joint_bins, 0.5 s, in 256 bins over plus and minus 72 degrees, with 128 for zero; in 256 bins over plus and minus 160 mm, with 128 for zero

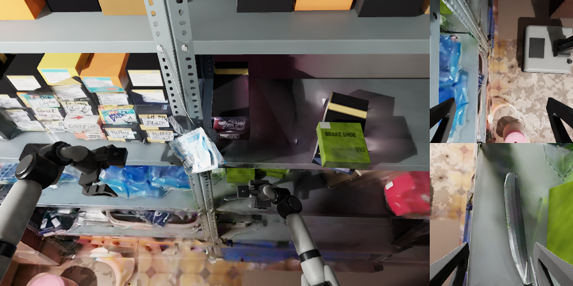R joints -25 28 -21 -87 -26 4 -71, 612 -116 -298, 19 49 -85, 96 9 26, 64. L joints -8 129 28 -110 69 9 -89, 467 274 81, 2 -44 -90, -100 -5 0, 89. Torso joints 640. Base. Camera 86 -53 816, 57 7 -82, 7 -100 -4

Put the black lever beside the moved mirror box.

122 117 130 147 124 120 126 179 128 128 128 128 128 128 128 252 128 128 128 128
